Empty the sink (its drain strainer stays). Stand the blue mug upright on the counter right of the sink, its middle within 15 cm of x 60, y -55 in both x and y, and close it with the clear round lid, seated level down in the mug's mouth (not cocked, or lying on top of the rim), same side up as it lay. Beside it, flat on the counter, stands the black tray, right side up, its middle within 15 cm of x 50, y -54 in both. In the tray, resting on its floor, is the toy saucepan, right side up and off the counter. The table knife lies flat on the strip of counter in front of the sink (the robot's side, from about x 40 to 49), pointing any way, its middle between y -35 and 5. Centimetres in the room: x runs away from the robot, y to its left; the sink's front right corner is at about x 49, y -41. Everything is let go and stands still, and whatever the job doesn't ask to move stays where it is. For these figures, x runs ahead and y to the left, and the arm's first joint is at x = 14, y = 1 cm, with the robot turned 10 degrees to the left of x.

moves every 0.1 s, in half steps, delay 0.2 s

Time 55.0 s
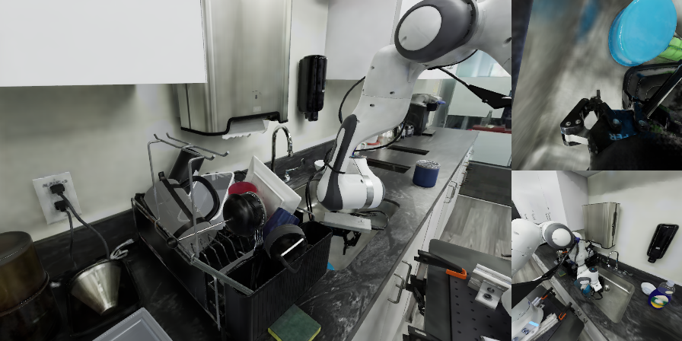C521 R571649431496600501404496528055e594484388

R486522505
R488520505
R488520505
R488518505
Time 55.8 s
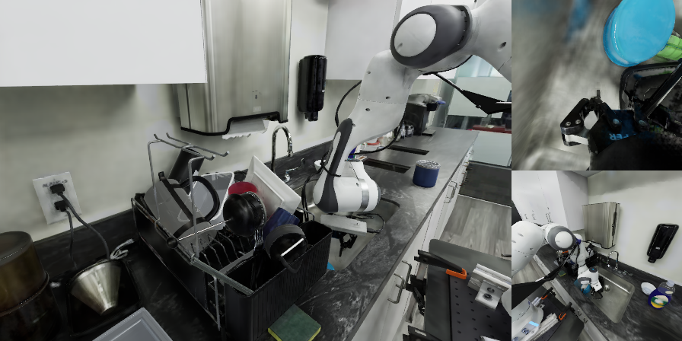C521 R568652432495600501404495529055e593487389

R502496500
R502494500
R502494500
R500496498
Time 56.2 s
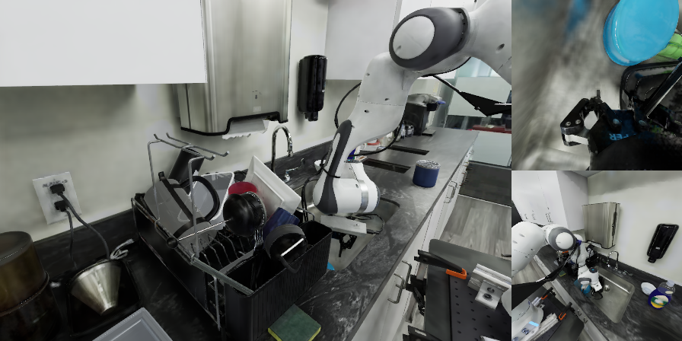C521 R568652432495600502404495528055e593488389

R500496498
R500496498
R500496498
R502496498
R502496498
R502496498
R502496498
R502496498
R502496498
R502496498
R502498496
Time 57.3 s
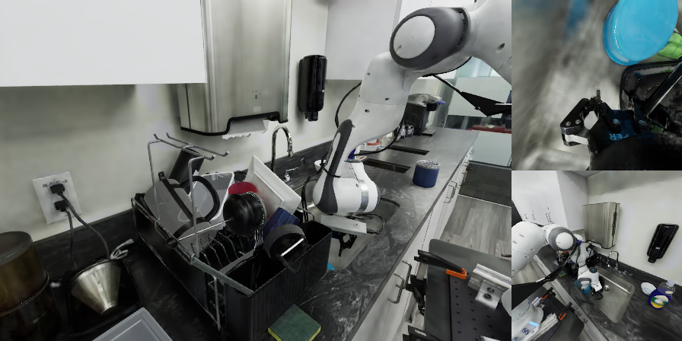C521 R568652432495600502404494529055e593488390

hold
hold
R494502496
R488502499
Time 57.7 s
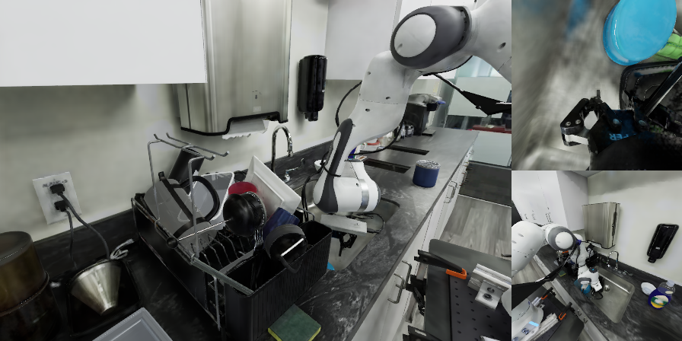C521 R569651432495600502404494529055e593487389

R488500499
R484500497500502498500
R482502495500504498500
R480502493
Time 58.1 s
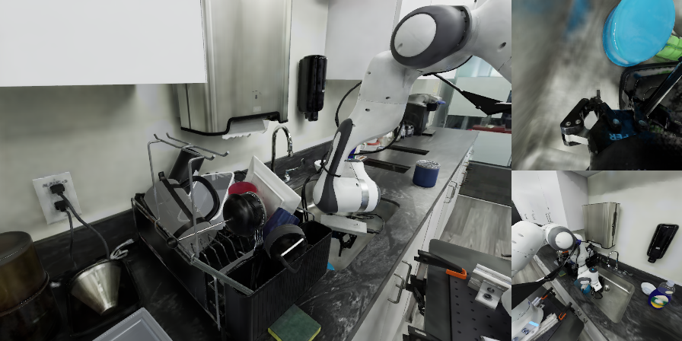C521 R568651432495600502404494528055e593487389

R478500493500508498500
R476500495500508500500
R474500497500508500500
R472500500500508500500
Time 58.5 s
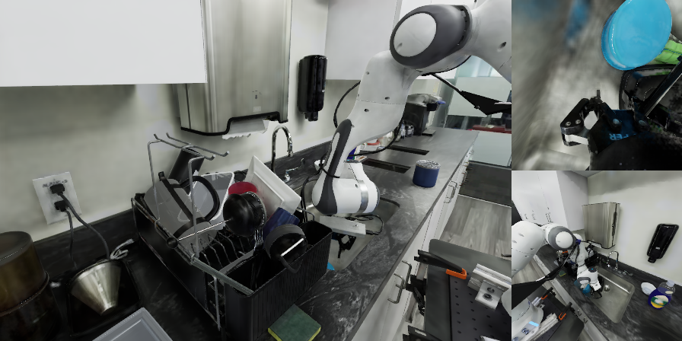C521 R567652430495600501404495529055e592487389

R468500498500508500500
R466498498500508500500
R500500500500500500500
R500500500
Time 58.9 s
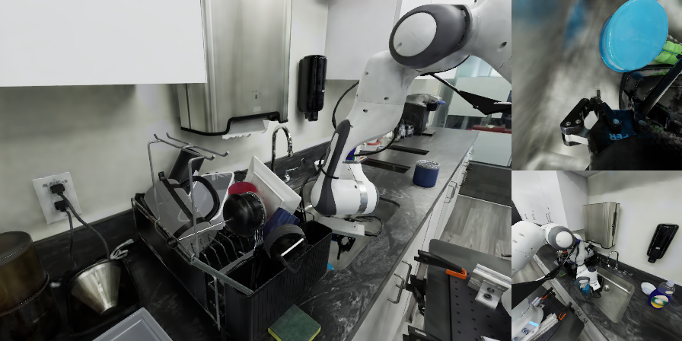C521 R566652428495600501405495531055e591487388

hold
hold
hold
hold
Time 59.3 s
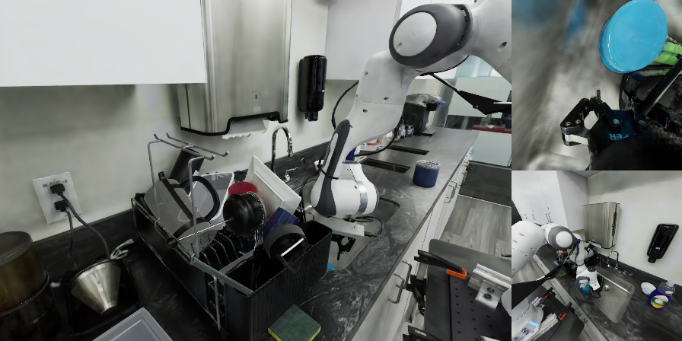C521 R566652428495600501405495531055e591487388

R496500504
R492502506
R489502511
R485502513
R481504515
R479504519502498500500
R479504519
R479504519
R477494519
R475486521
R473472524502498504500
R469460526502500506500
R463448526504500508500
R457438526505500512500
